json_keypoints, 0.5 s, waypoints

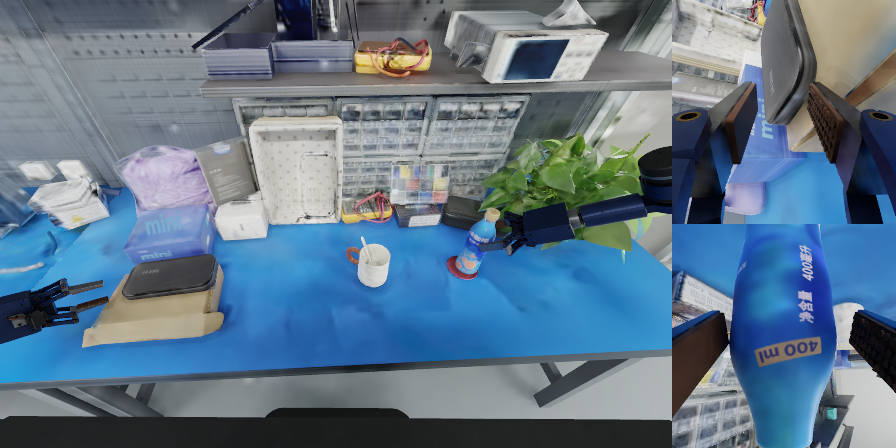R 518 -374 133, 32 70 -64, -91 42 0, 74. L 370 550 99, 60 -75 -28, -39 3 -92, 35. Base. Camera 19 0 644, 73 1 -68, 1 -100 0
{"right": {"points": [479.0, -457.6, 209.7, 560.3, -394.0, 132.6, 475.2, -354.2, 132.9]}, "left": {"points": [298.1, 640.4, 132.0, 359.2, 551.0, 73.4, 380.7, 549.4, 124.2]}, "base": [0.0, 0.0, 0.000]}

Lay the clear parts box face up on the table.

{"right": {"points": [461.6, -494.4, 244.1, 543.1, -431.1, 166.6, 456.9, -391.1, 166.9]}, "left": {"points": [288.0, 673.4, 128.7, 338.7, 583.8, 65.2, 350.2, 576.6, 91.4]}}
